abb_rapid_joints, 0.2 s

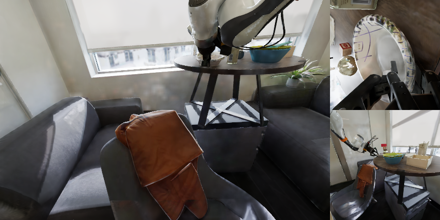R joints 2 14 8 -112 -69 130 21, 687 -29 26, 46 -63 -63, -36 52 -78, 30. Camera 180 513 144, 77 -42 -47, -50 -86 -6
MoveAbsJ [1.5,14.4,8.0,-112.5,-69.0,129.5,21.1], vmax, fine, tool0;
g_MoveTo 29.8;

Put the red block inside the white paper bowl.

MoveAbsJ [2.0,12.9,8.7,-113.0,-67.1,128.3,19.9], vmax, fine, tool0;
g_MoveTo 29.3;
